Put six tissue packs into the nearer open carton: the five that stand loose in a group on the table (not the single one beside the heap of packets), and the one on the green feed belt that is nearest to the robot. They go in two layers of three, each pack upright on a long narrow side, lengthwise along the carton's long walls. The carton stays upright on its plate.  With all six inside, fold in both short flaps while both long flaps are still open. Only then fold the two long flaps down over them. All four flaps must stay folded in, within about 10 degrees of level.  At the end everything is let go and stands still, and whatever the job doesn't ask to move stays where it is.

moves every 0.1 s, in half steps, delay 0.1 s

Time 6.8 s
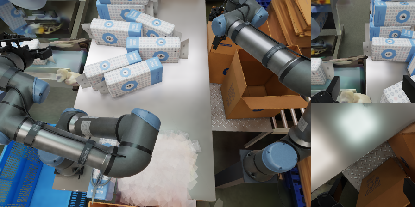C564 R578720448494600496560507580087 L380669400503552585600501496088

R266462514508454511500
R306470498506462509500
R353478491503470505500
R408488490503482504500
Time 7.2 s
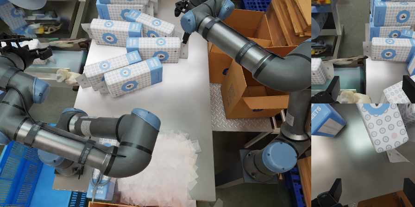C564 R537713450488599499535506594087 L380669400503552585600501496088

R460496496500492502500
R490502500
hold
hold
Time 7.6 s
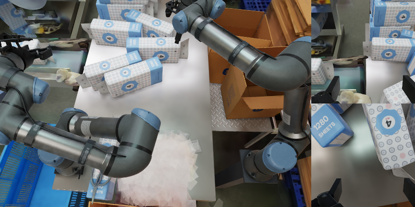C564 R529712450487599498529505595087 L380669400503552585600501496088

hold
R489504506500498500500
R462510524502492502500
R426522546503482504500
R394534562505474505500
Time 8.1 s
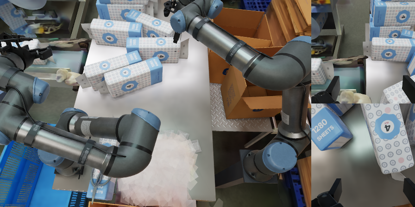C564 R525713452486599499526505596087 L380669400503552585600501496088

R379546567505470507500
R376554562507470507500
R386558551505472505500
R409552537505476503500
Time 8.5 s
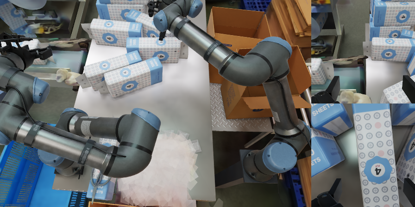C564 R504721464483598500509502600087 L380669400503552585600501496088

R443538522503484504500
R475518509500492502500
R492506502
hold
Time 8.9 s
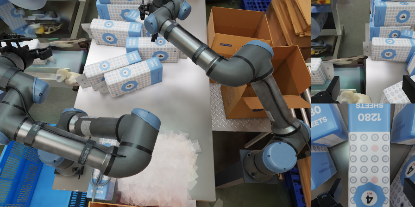C564 R494727468481598500499500600087 L380669400503552585600501496088

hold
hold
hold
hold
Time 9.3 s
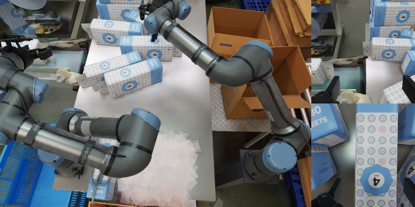C564 R494727468481598499499501600087 L380669400503552585600501496088

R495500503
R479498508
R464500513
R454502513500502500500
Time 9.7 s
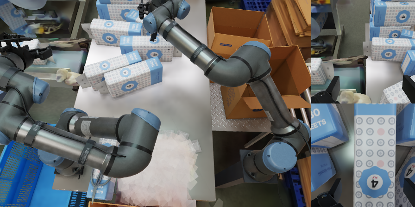C564 R492727469481598499499500600087 L380669400503552585600501496088

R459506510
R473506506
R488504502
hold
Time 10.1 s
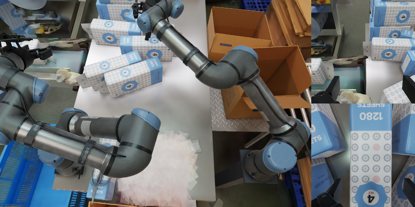C564 R486727471481598500500500600087 L380669400503552585600501496088

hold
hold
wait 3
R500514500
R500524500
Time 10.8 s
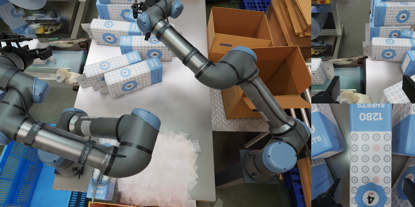C564 R486728471481598500500500600087 L380669400503552585600501496088

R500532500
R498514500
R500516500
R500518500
